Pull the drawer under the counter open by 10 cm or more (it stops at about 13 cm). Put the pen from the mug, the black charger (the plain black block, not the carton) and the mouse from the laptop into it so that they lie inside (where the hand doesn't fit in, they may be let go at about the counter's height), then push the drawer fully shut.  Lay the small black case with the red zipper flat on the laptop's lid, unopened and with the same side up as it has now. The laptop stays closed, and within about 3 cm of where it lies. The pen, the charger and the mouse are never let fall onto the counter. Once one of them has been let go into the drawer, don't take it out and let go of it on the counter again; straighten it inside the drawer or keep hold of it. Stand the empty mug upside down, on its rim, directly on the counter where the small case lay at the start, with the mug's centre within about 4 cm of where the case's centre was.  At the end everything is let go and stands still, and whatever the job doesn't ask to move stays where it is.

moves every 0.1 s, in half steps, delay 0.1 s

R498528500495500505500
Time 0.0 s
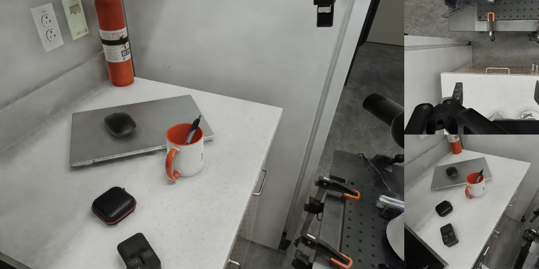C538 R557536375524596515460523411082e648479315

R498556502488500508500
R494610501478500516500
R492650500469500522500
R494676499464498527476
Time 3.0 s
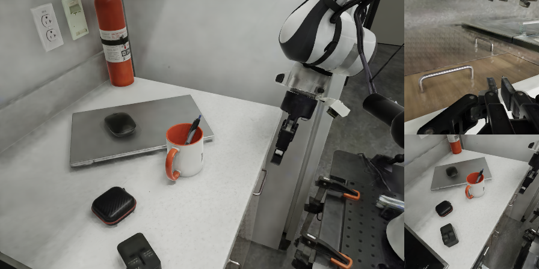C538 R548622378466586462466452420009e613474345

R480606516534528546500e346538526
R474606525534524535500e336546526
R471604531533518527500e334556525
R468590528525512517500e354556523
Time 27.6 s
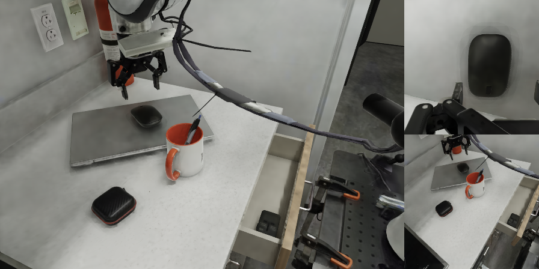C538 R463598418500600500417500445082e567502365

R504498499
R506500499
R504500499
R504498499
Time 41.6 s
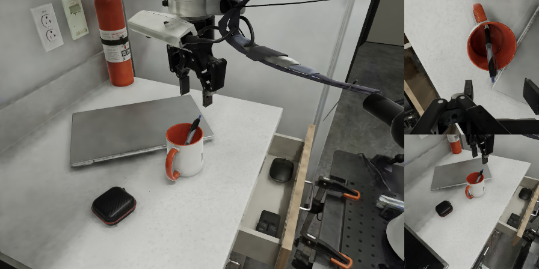C538 R499581382501600498430502571056e604474338

R496586507504496501485
R498564508504496501494
R500546508505496503500
R505526507505496503500
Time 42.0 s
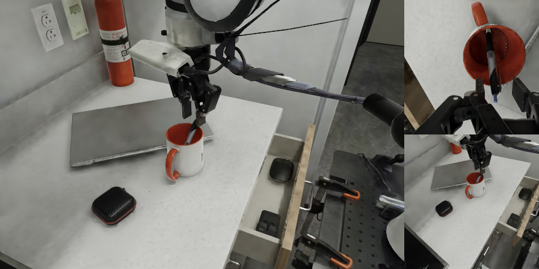C538 R498593382502600497430503571036e599476341

R511514504507496504500
R511508504507496504464
R511504504508496502464
R511502504506496501467
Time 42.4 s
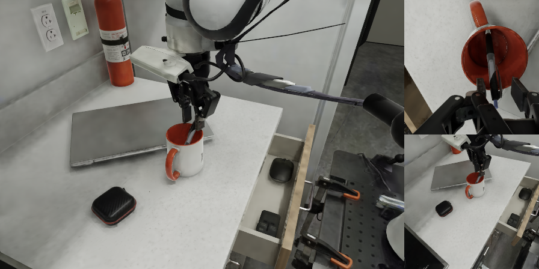C538 R498595382501600497430503571029e597476342

R511502506506496501476
R511502506506496501485
R511502506506496501488
R511502504506498501488
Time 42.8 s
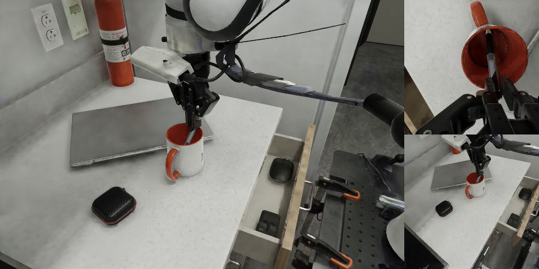C538 R498595382501600497429503571013e598476342

R512502502504498501488
R510502502
R508502500
R506502501
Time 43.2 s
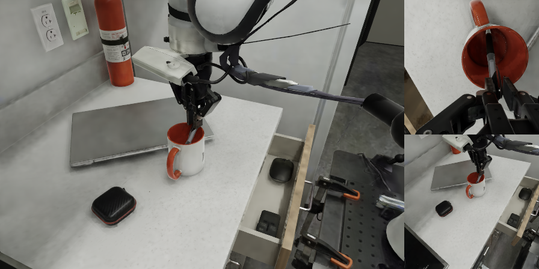C538 R499595382500600500429500570013e599476341

hold
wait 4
R504476503
R507450507
R515400515
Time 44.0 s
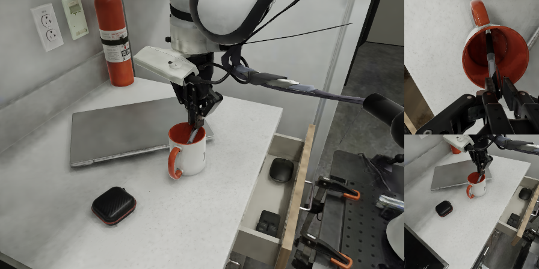C538 R500595383500600500429500570013e600476340

R522352521
R534330521500496502490
R546328515498494502490
R579382502496486501490
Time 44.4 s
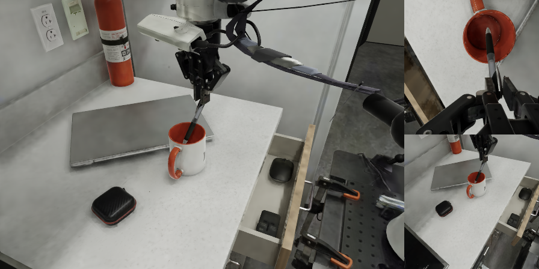C538 R504578387501600502429499570013e607474336

R608434491494480501490
R630502484494472501490
R645548479494470501490
R648578475496468501490
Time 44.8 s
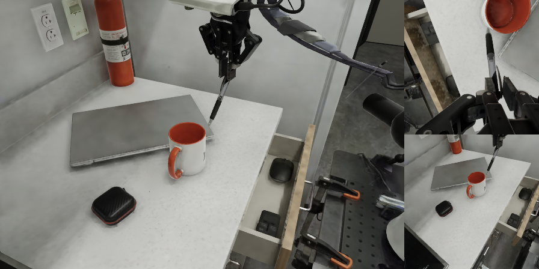C538 R519570388502600501422501563013e620473330

R644590476497466505490
R639592477500466508490
R637588481502466509490
R613592484502472509490
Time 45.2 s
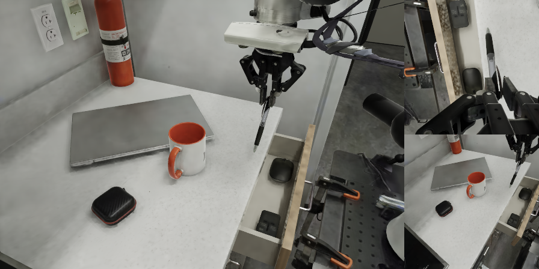C538 R541585385504600498413504549013e631474324

R590598488504478509490
R552614494505486507490
R524628501503492505490
R505636507504494503490
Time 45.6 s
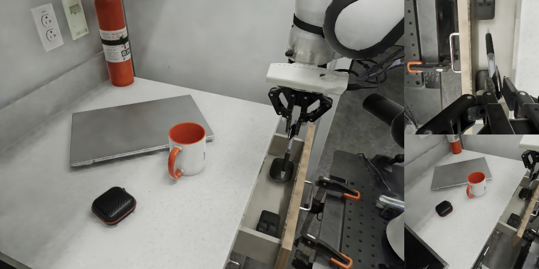C538 R556603382501600499409501541013e636475322

R495644513
R490628518
R488610520
R485570522
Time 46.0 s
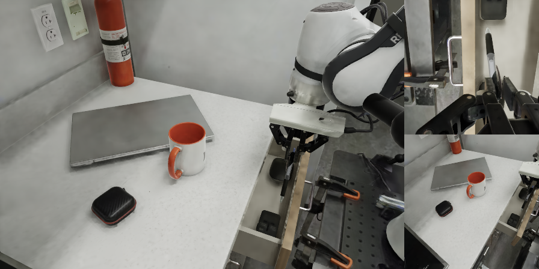C538 R558623381500600500408500539013e623473331

R481536521
R477510522
R475496523
R475492521
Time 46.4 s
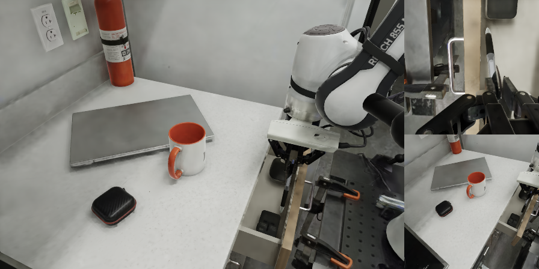C538 R559630381502600499408502539013e613473338

R478492520
R482496517
R490498510
R495502503
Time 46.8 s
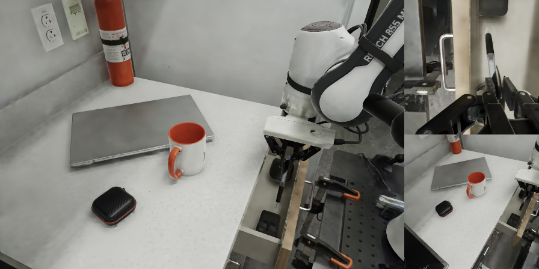C538 R556629383500600501408500538013e612473339

hold
hold
hold
hold
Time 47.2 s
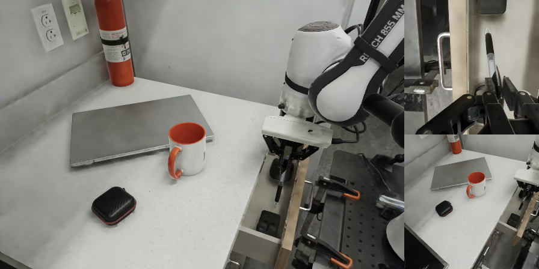C538 R556629384501600500408500538013e611473340

hold
hold
hold
hold
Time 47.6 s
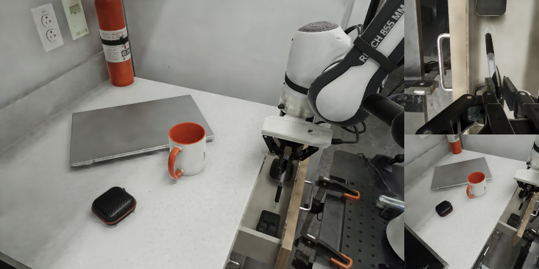C538 R556630383500600500408500538013e611473340

R502498498498500500514
R502498500500500500514
R502498500500500500514
R502498500500500500506
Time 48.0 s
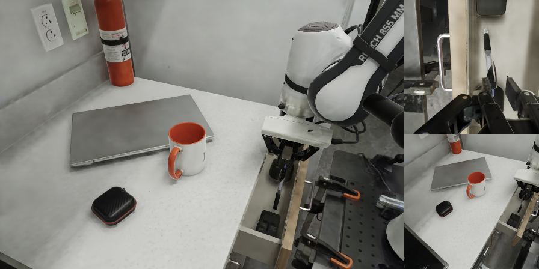C538 R556630383500600500408500539024e611473340

hold
hold
hold
hold
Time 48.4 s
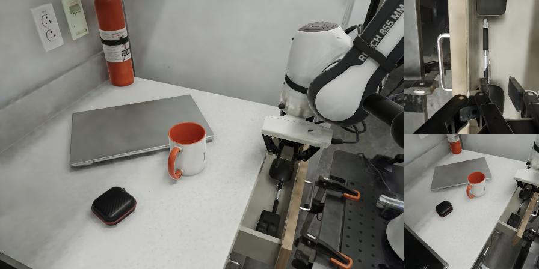C538 R556629384500600500408500539027e612473339

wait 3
R500472498
R500446498
R496426491498488500500
R491418486496476501500
R483448472492452500500
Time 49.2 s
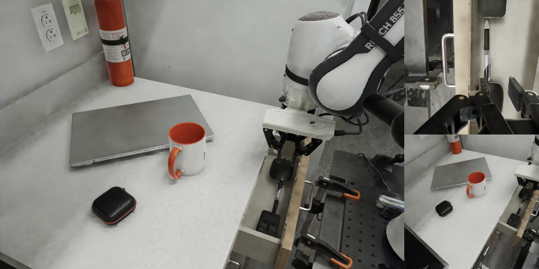C538 R556624383501600498407502536027e617473336

R479484461487436502500
R481514451484424499500
R484532448482420496500
R493528445482418496494
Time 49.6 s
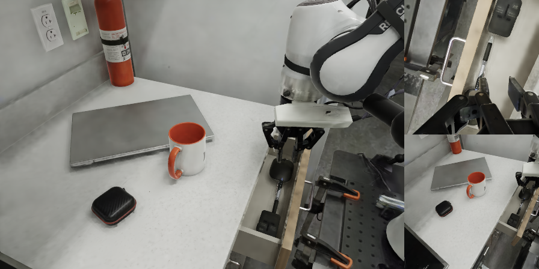C538 R553619376502600493400502503027e624473333

R501522447483416494494
R509510445483416494490
R516500444482416496494
R522492443482416496490
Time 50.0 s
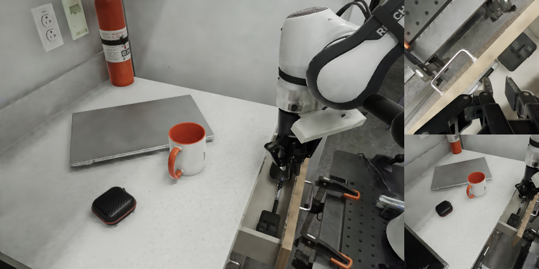C538 R555621366509599486409503459017e623473335

R526484442482416498494
R530478443484418501500
R534474446485418501500
R534478456489430502500
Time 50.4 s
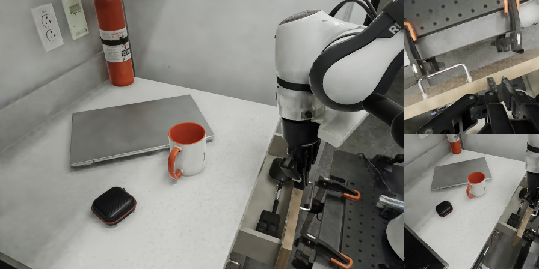C538 R559619356518597482435498424009e626473334

R532482466492440500500
R522490482496462501500
R513496495500480502500
R507500504502492502500
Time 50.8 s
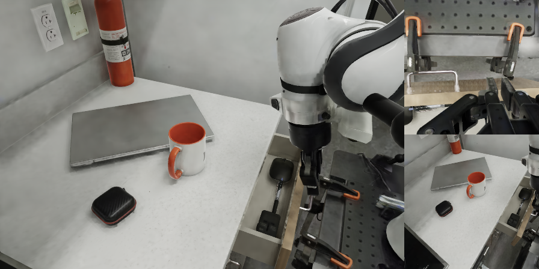C538 R562616350523596482459492409009e631473333

R507502506
R507504507
R505504507
R503504507
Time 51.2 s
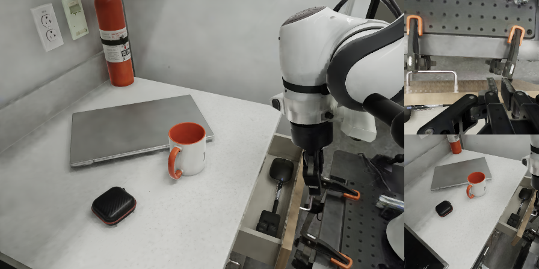C538 R563616350523596482461492408009e633474333

R501502504
R499502504
R497502504
R498502502
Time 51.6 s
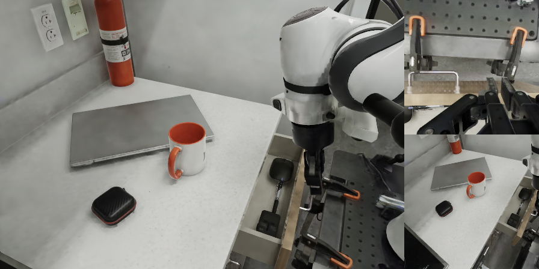C538 R564616350523596483462492408009e633474333

R498502502
R498502502
R496502501
hold
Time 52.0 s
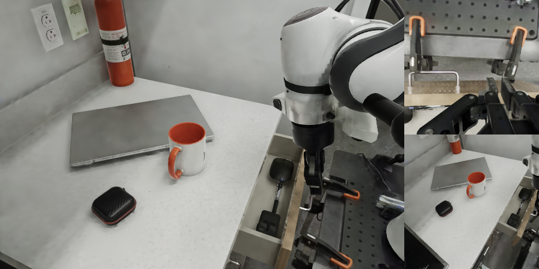C538 R563616351523596483461493408009e633474333

hold
hold
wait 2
R500516500
R502530500498500502500
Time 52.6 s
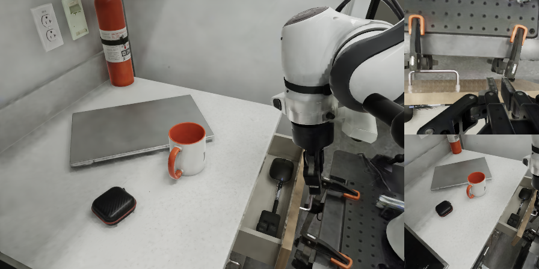C538 R563617351522596483461493408009e633474333

R504556499493500505500
R505580497489500506500
R503584496486500507500
R498584498486498507500
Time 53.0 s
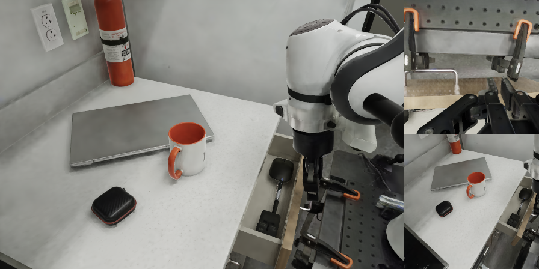C538 R563623351518597481461490409009e628473335

R489562504488498508500
R480544510491498506500
R466526518489500514500
R448514524487502524500
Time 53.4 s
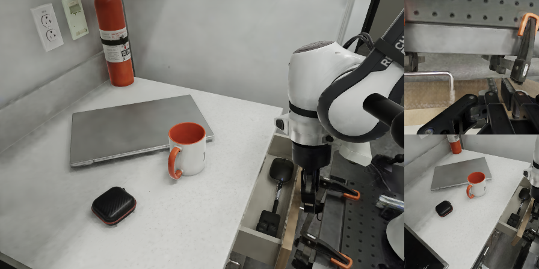C538 R563631350513596476461483410009e617473339

R432506531484506540500
R419502538483510552500
R407500546489516563500
R402498551496520571500
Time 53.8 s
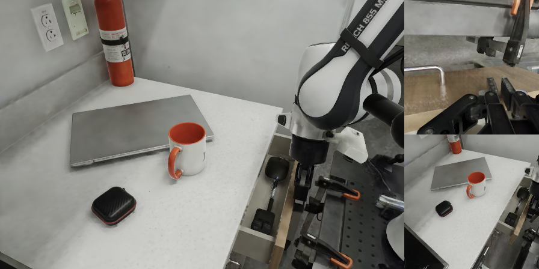C538 R556632351492594466461466415009e613473341

R401504553503524574500
R399508557511530576500
R401524557517528569500e387524503
R400538559521526559500e363534503
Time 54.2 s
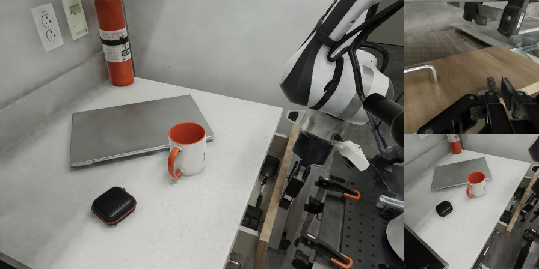C538 R549633354463586466463453420009e607474342

R404558560523518546500e339548500
R411574564522512531500
R424580560519506516500
R436582552515502507500
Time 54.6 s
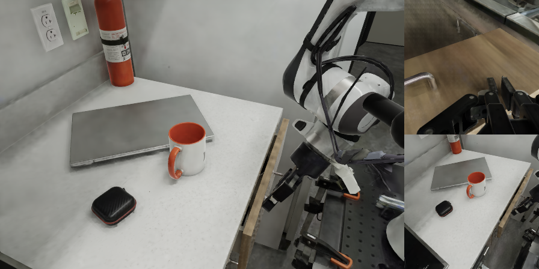C538 R540638357442578477464450421009e593478342

R446566544512498502500
R451550539510498502500
R454530536507498504500
R454514534507498504500
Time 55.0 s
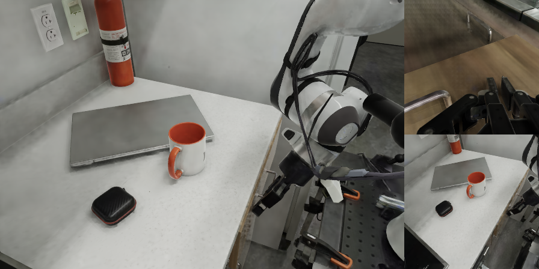C538 R536646360443579479464453420009e579484341

R455504532505500503500
R455500530505500503500
R458500526
R462500525
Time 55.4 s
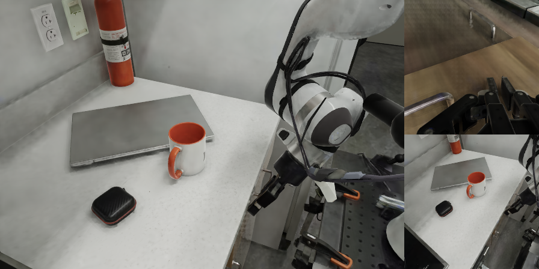C538 R534647361443579479465453419009e576486341

R467500524
R469500522
R471502521
R473502521
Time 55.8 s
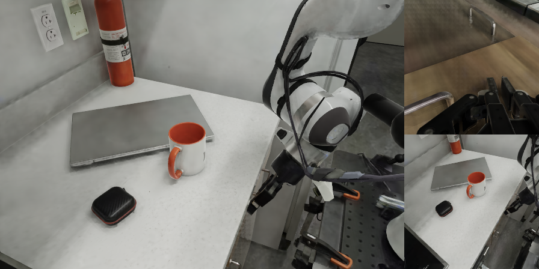C538 R532647362443579479465453419009e576486341

R473502521
R473502521
R476502520
R482502517
R489502512
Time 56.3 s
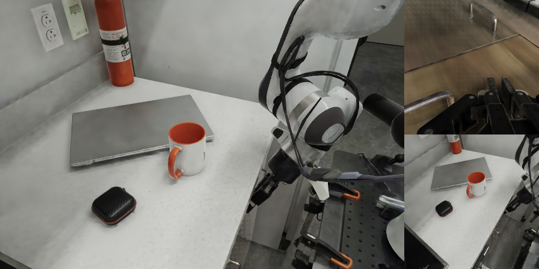C538 R530647363443579480465454418009e575486340

R489500512
R490498510
R490498510
R490498510
R504494503499498496500
R519490496498496491500
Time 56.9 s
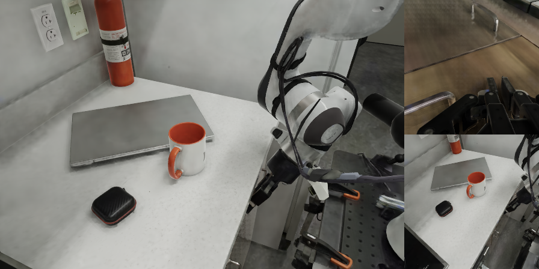C538 R530648363443580480465455418009e575487340

R545478481493490482500
R568468465491486476500
R575446454487484473500
R572430445487486473500
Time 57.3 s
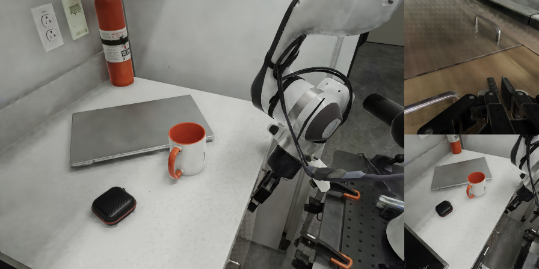C538 R534647363453585475465457417009e578485340

R559410443487486473500
R547398440489486475500
R537390440489486475500
R535386440489488475500
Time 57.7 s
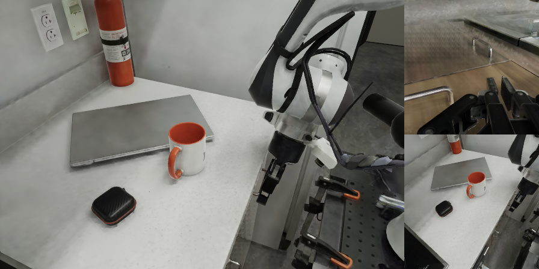C538 R539636361471590469464459416009e594478341

R528390440487492475500e688472498
R526394442487498475500e662484488
R504400442485518474500
R487412444487538475500
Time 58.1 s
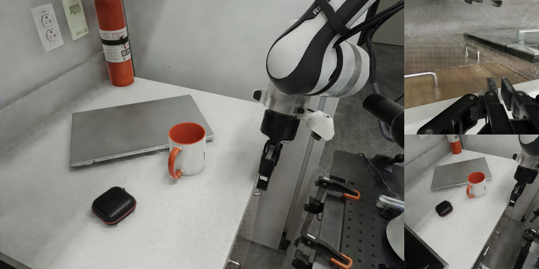C538 R536620359482593467461463416009e614473340

R459426449489556475500
R443440452489568473500
R428456455490574471510
R421468457490576469510
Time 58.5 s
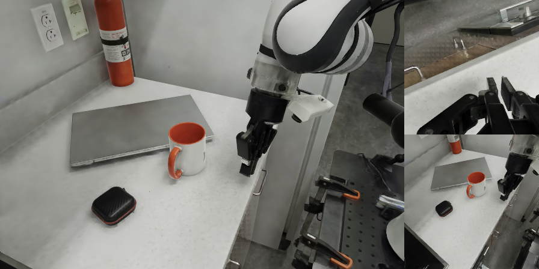C538 R524606355479593471435465433010e622473337

R413486464492578468526
R406502469495578466518
R399518473495578466535
R395526476497580467526
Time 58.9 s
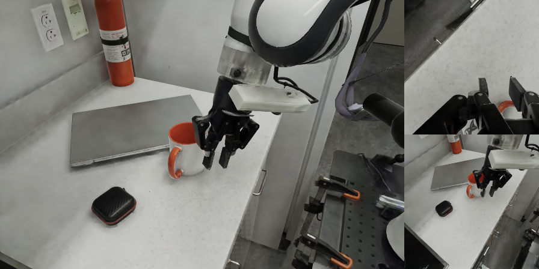C538 R506598351477595478410471467033e616473335

R390532478497580467536
R388534479497582467528
R386538477497582467528
R387540473497582465519
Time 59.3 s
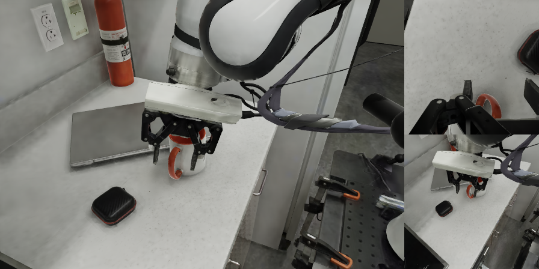C538 R486596349479597487403480510067e601475335

R390544467495580464511
R391546463495578462500
R412548470497566465500
R431548476499554467500
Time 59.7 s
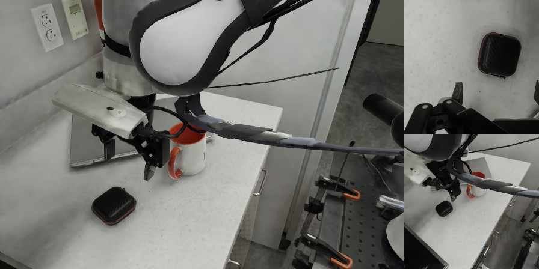C538 R466597345484598492414489550082e584481335

R470544488499534473500
R499540494499518477500
R523534499500506480500
R535530497500500482500
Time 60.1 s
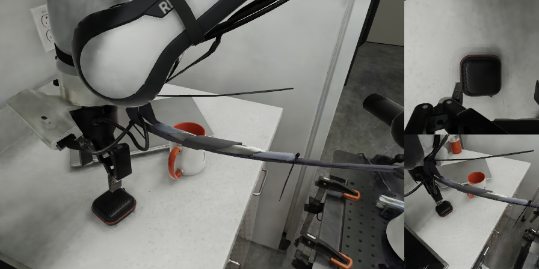C538 R455599344487599494425494566082e573487334

R540526494500498482500
R542528492499498484500
R534524493499498485500
R524520495500498490500
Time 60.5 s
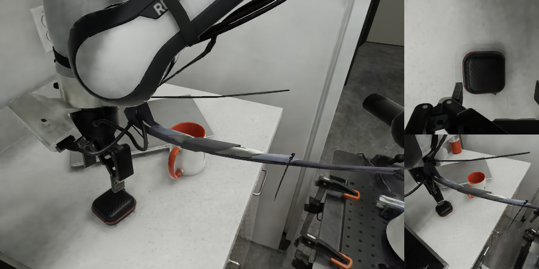C538 R457601344492599494425498566082e572488334

R515512497
R506504499
hold
hold
